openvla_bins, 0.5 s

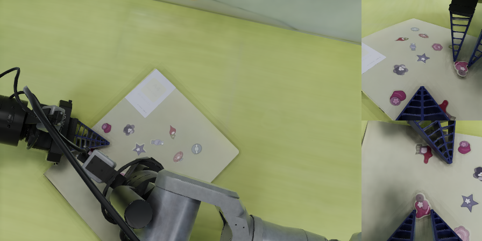R -109 115 789, -40 -7 92, 56 -81 18, 22. L -153 45 814, 92 23 33, -14 95 -26, 0. Camera 823, 0 -27 -96

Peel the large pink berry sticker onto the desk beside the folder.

129 126 119 128 128 128 0 129 128 126 128 129 128 0
